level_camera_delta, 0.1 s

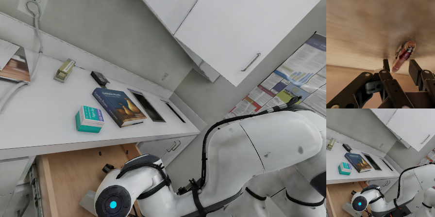R 134 496 436, 14 64 76, -98 0 18, 36. Camera 356, 22 29 93, 80 -60 0

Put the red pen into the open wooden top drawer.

R503465497485500503511
